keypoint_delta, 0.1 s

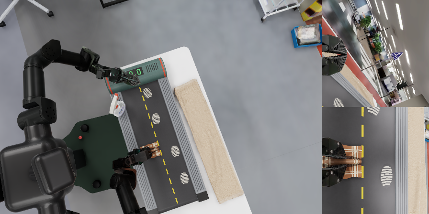R -54 1392 -94, 55 82 19, 32 0 -95, 12. L -116 1265 301, 95 -4 -32, -27 39 -88, 0. Camera 1477, 1 99 12, 100 -1 0

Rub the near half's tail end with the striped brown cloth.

R488502533501500493495500515 L500500500
